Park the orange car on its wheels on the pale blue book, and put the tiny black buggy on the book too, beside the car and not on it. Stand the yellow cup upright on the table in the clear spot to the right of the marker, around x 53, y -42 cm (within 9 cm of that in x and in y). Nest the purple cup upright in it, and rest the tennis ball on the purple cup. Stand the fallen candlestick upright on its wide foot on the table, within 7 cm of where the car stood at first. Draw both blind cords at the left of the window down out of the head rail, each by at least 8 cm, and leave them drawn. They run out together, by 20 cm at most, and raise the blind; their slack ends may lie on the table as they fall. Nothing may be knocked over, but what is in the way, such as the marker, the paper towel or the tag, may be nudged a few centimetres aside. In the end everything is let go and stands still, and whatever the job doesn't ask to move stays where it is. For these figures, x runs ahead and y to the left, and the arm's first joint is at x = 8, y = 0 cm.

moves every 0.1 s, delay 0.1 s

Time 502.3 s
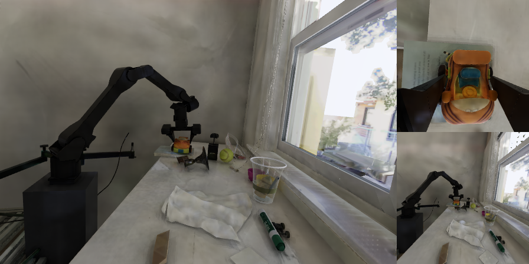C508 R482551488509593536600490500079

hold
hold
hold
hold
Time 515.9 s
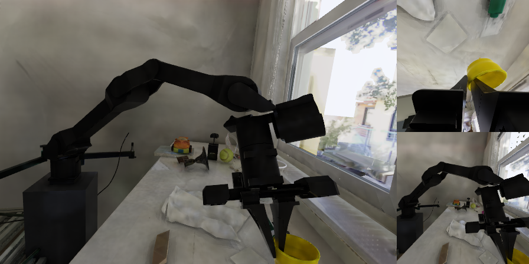C508 R530549310515585450598480494003

hold
R500505500503497500500
R500510500506494500500
R500513499507494501500
R500512499505496501500
R501509500
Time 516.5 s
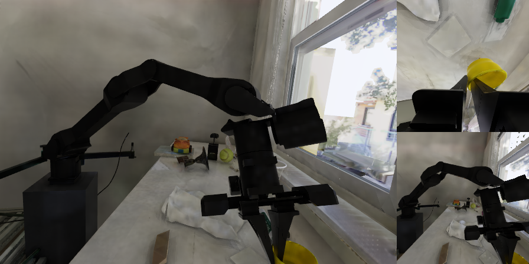C508 R530553310517588457598480499003

R501510501
R501508500
R500506499
R500503500
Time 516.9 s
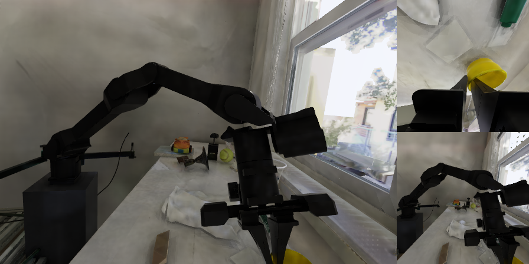C508 R531556310517589458598481500003

R500503500
R500501500501500501522
R500501500501500501522
R500500499500500500512
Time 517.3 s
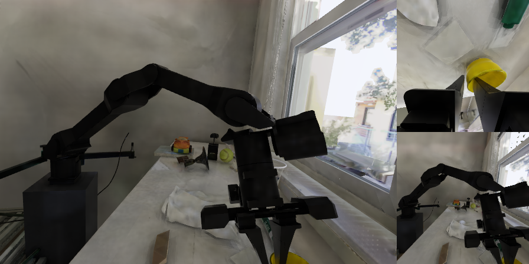C508 R531557310517589459598481499020

hold
hold
hold
hold
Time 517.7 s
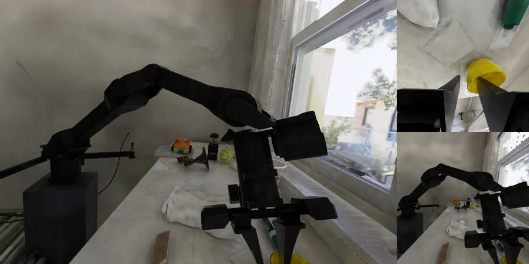C508 R531557310517589459598481500025

R499494501
R499488501
R500490500
R500490500499500499500
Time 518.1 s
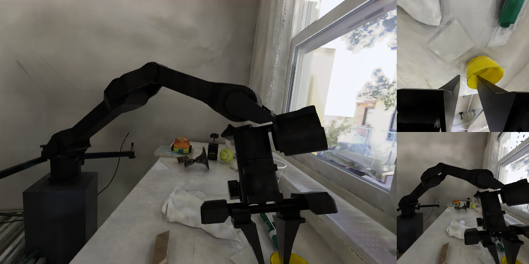C508 R530555310517589459598481500025

R499489501
R499492500
R500490501500500498540
R500488501499499498540
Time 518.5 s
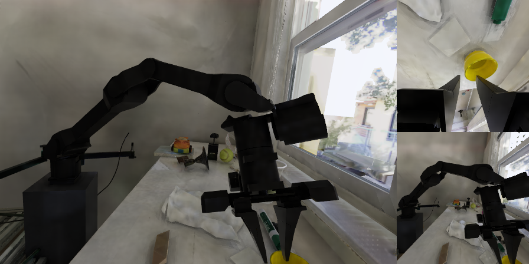C508 R530551310518589458598480500032

R500491500499499499531
R500491500499500499509
R499489500499500498500
R499485500498500497500
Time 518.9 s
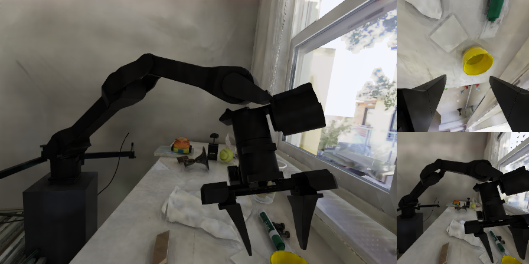C508 R530547311520588457598478501069

R500485500498500496500
R500492500504519487500
R499498500511538478500
R500501500515548473500
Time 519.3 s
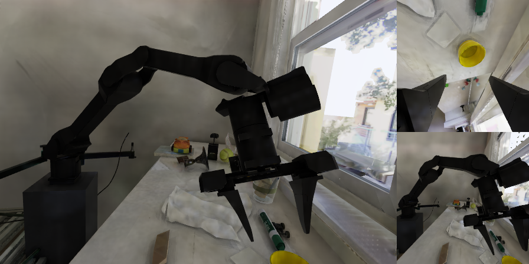C508 R530542311524586455593467485069

R500500500514548474500
R500500500514547474500
R500500500514548473500
R500501500509529484500
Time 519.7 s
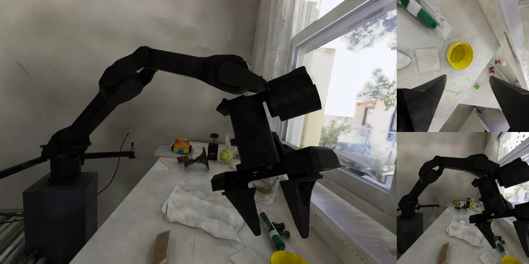C508 R530542311524586455545449427069

R500500500503509495500
hold
hold
hold
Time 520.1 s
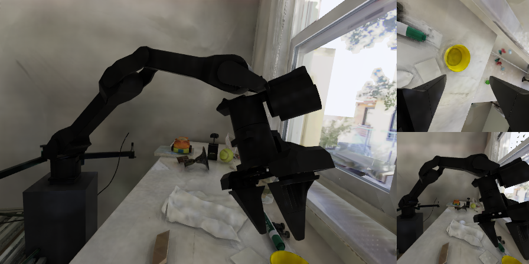C508 R530542311524586455528449419069

hold
R504504506504501497500
R515509522512503491500
R526516540524506485500
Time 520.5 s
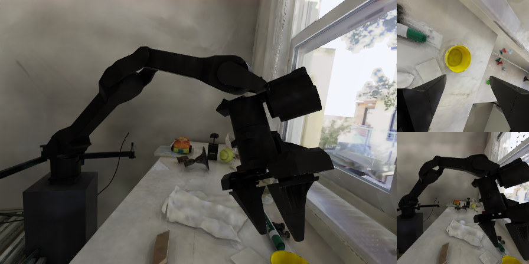C508 R531543313525587457525451416069

R532517556532508483500
R530515560535509485500
R524510554532508489500
R515505536522506494500
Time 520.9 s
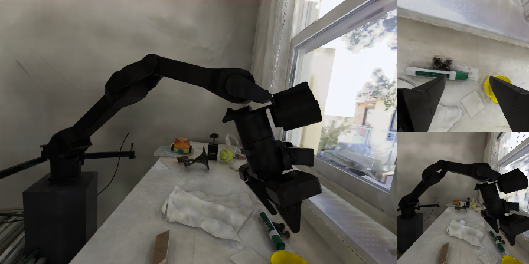C508 R543549334541591491507487401069

R506501515509502498500
R501500503
R500500499
hold
